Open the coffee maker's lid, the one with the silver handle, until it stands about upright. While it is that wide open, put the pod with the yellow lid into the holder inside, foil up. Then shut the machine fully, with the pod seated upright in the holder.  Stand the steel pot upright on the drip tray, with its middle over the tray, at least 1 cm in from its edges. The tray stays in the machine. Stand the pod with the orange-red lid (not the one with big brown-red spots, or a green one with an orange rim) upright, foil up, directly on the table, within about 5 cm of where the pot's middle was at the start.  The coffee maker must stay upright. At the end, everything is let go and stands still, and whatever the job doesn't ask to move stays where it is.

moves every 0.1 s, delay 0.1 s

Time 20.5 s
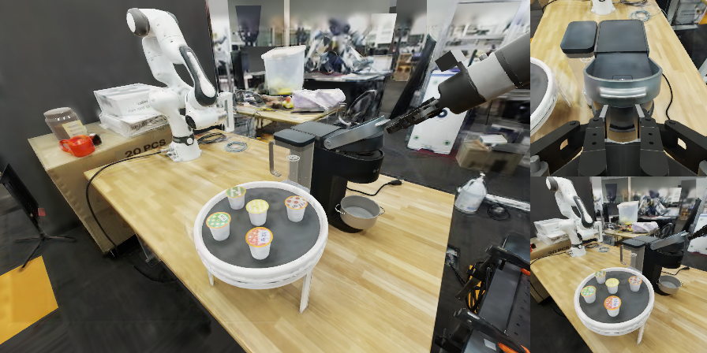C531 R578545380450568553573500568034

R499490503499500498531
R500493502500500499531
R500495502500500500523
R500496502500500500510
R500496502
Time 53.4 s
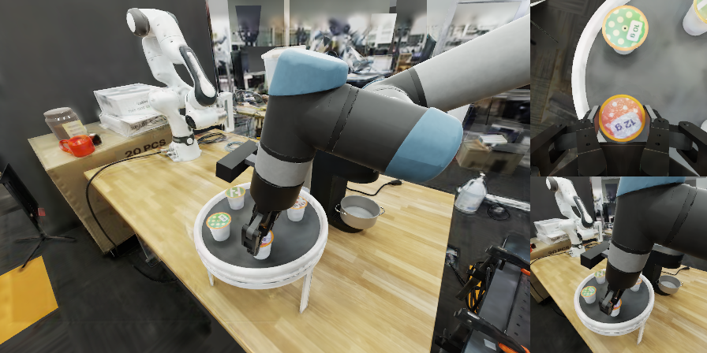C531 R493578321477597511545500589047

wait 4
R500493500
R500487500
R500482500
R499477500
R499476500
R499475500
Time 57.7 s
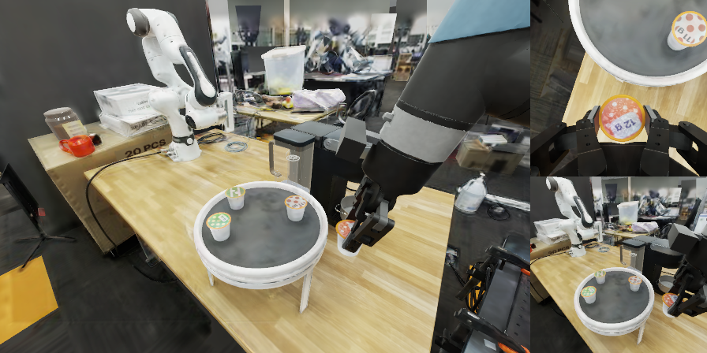C531 R532567313476597509537501593047

hold
R500505500
R503519501500498499490
R508540502500497499490
R516564501500495499490
R526585499500493500490
R537598495500492500490
R548604490500491500490
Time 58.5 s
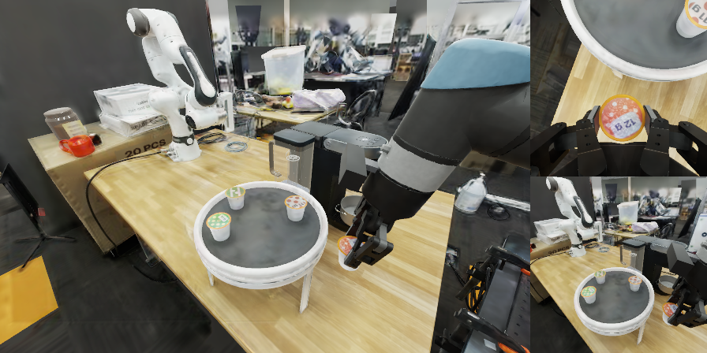C531 R535580313476597508533500594047

R557602484500490500490
R563593480500490500490
R563579477500491500490
R557562477500493500490
R545544481500495500490
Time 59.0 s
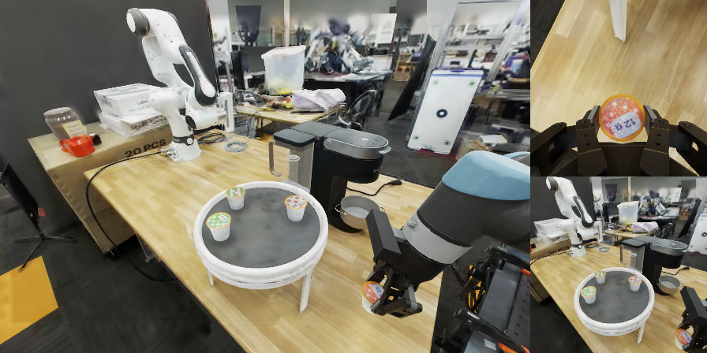C531 R551609309475597506524500597047

R530528486500496500490
R518516491
R509509495
R505505498
R502503499
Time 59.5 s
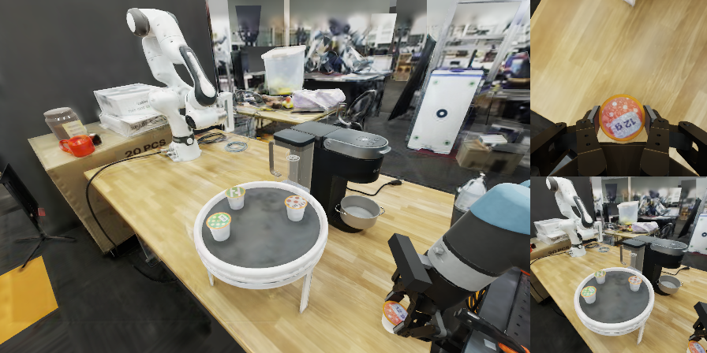C531 R560618305475597505520500598047

R501502499
hold
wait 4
R500507500
R500520500
R500527500
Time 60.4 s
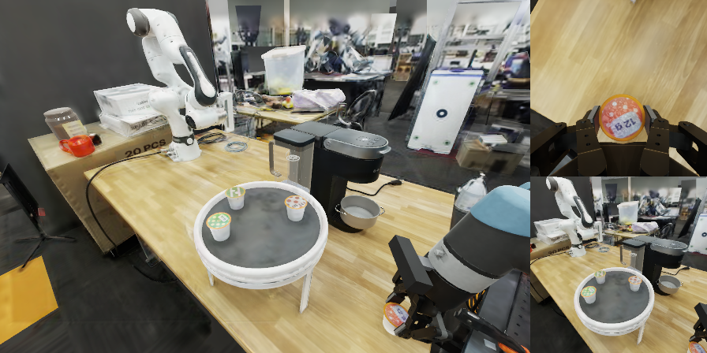C531 R560619305475597505519500598047

R500524500
R500517500
R500510500
R500505500
R500502500
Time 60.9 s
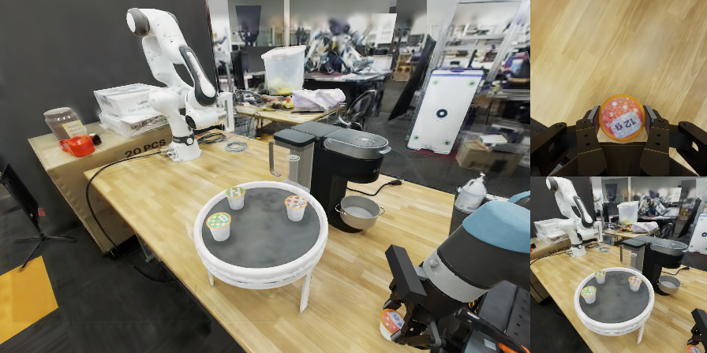C531 R560625305475597505519500598047

hold
hold
R500500500500500500538
R500500500500500500538
R500500500500500500538
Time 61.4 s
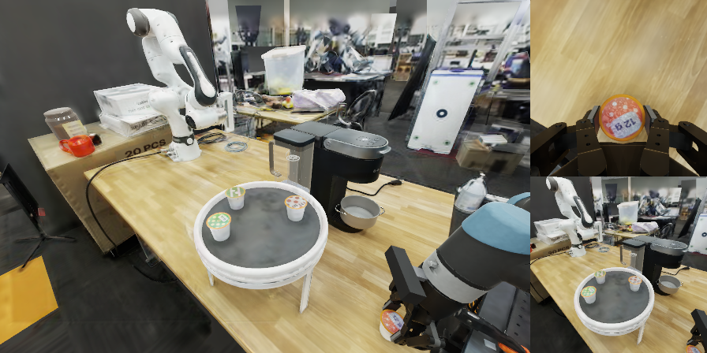C531 R560625305475597505519500598047

R500499500500500500538
R500499500500500500535
R500500500500500500520
hold
hold
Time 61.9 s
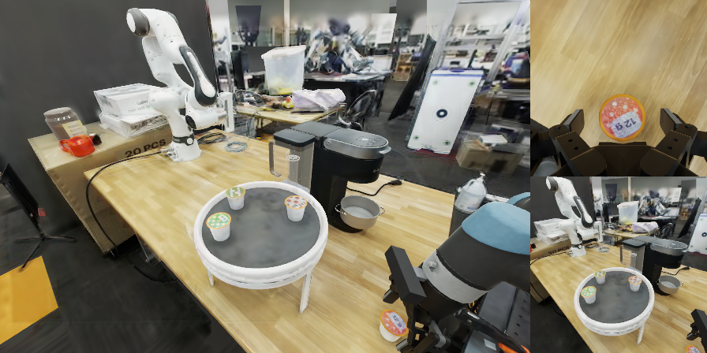C531 R560625305475597505519500598085

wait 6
R502494500
R503488499
R505482499
R506479499
R507477499
R507477499
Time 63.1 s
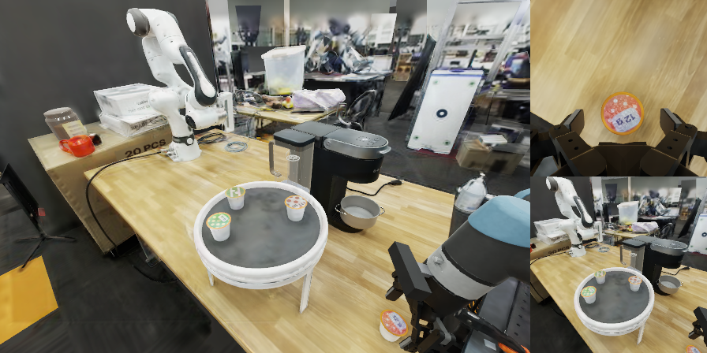C531 R561622305475597505519500598085

R506478499
R506478499
R506478499
R507477499
R507476500
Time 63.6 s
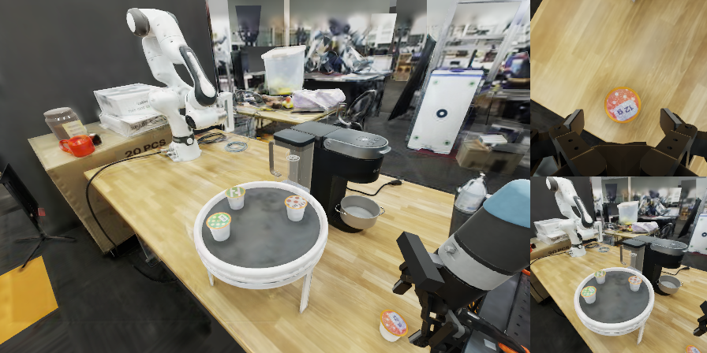C531 R563615304475597505519500598085

R506476500
R506475500
R505477500
R503482501
R502488501
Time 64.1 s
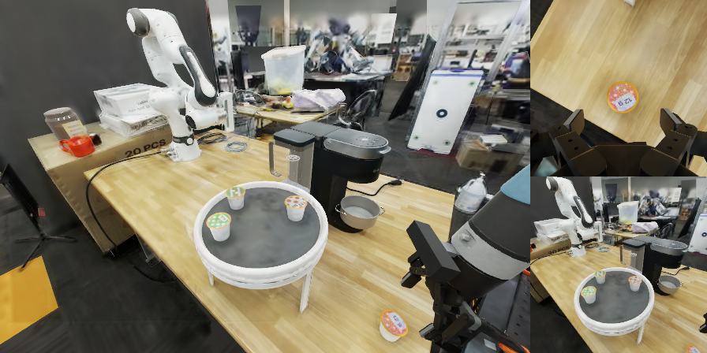C531 R565608303475597505519500598085

R500493502
R499496502
R499497502
R499498502
R499498502
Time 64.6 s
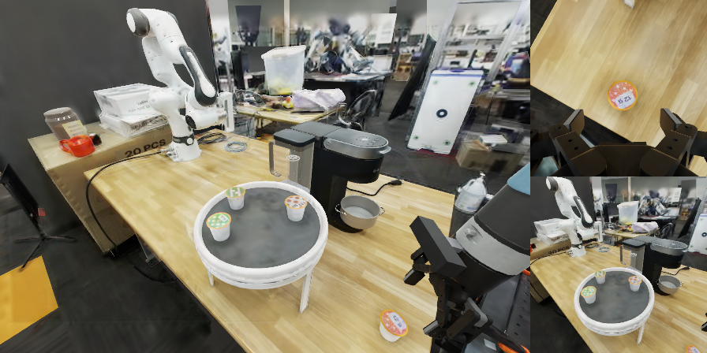C531 R565606303475597505519500598085

R499499501
hold
hold
hold
hold
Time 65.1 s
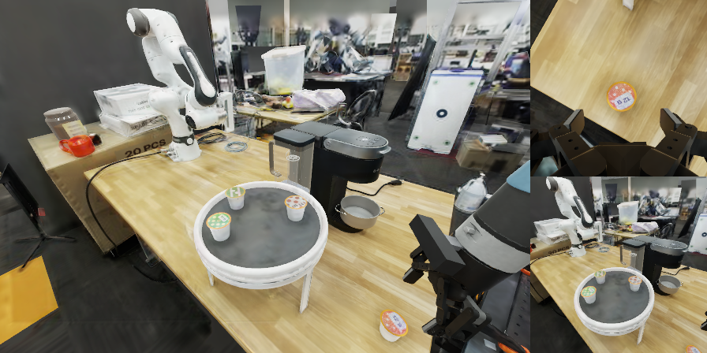C531 R565606304475597505519500598085

hold
hold
hold
hold
hold
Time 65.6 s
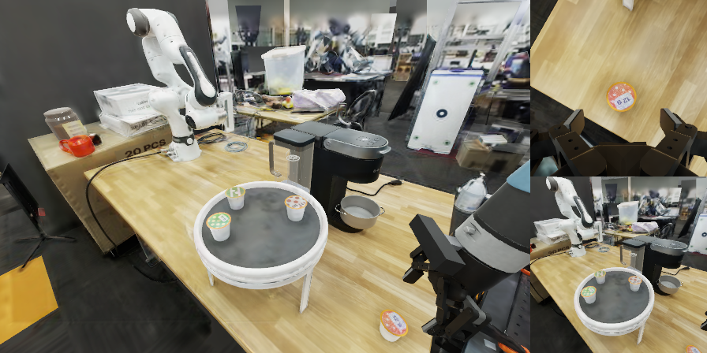C531 R565606304475597505519500598085

hold
hold
hold
hold
hold
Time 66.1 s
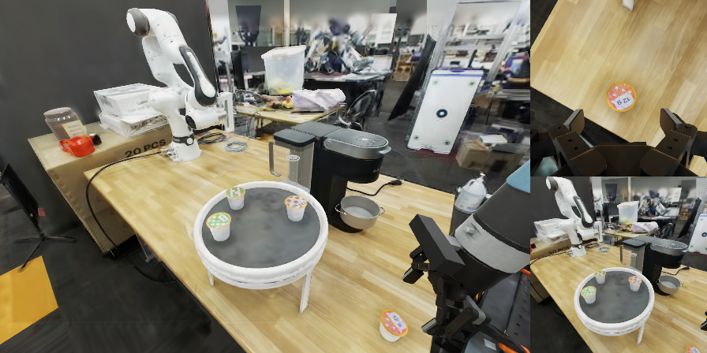C531 R565606304475597505520500598085

done
